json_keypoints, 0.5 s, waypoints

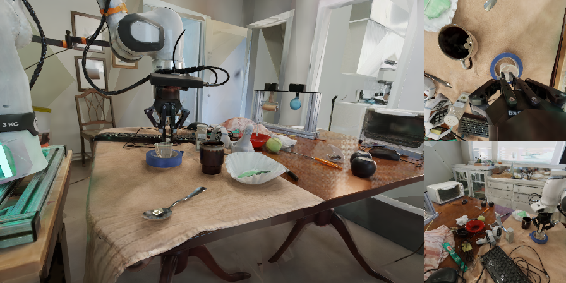R 377 -33 90, 0 -6 -100, -100 9 0, 18. Camera 197 -658 236, 46 86 -23, 89 -46 6
{"arm": {"points": [377.2, -26.4, 209.8, 395.4, -34.8, 90.0, 357.8, -31.5, 89.9]}}

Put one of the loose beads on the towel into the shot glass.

{"arm": {"points": [361.3, -30.7, 219.8, 374.2, -36.6, 100.2, 353.9, -34.8, 99.7]}}
